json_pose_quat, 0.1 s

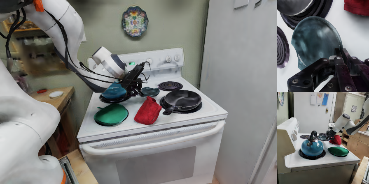R 537 162 75, 56 -15 -81, -82 -1 -57, 8. Camera 73 -405 443, 56 71 -43, 76 -65 -9
{"arm": {"position": [0.537, 0.162, 0.075], "rotation": [0.158, -0.659, 0.686, -0.263], "gripper": 0.008}}

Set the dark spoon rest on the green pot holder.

{"arm": {"position": [0.539, 0.163, 0.076], "rotation": [0.159, -0.659, 0.686, -0.264], "gripper": 0.000}}
